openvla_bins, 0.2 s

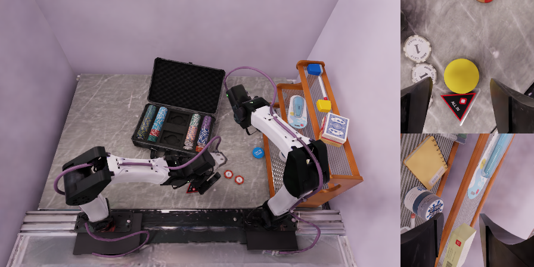R 274 -56 927, 61 -12 78, 49 -72 -49, 40. L 11 175 939, 47 12 87, 58 70 -41, 67. Camera 951, 4 -52 -85

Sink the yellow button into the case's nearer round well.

128 128 128 128 128 128 118 128 129 129 128 128 128 195
